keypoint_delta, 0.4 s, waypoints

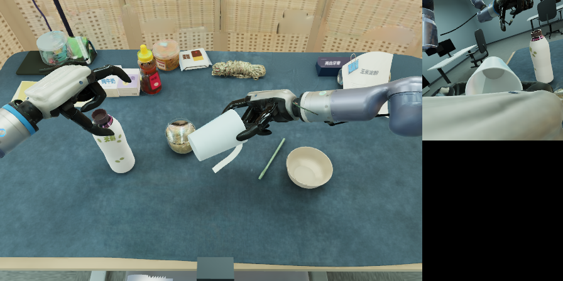R 40 505 382, -88 8 -47, -41 37 83, 71, tips -16 83 132, -24 142 143, -35 75 101, -46 77 80, -64 76 77. L -183 432 381, 82 57 2, 27 -42 87, 94, tips 5 69 143, 14 153 145, 28 73 100, 37 82 77, 52 86 66. Camera 715, -1 82 57, 100 1 0

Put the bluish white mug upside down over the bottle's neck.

R425549465487382592506392540i500500500 L507498503502500491501496500t500499500i500500500
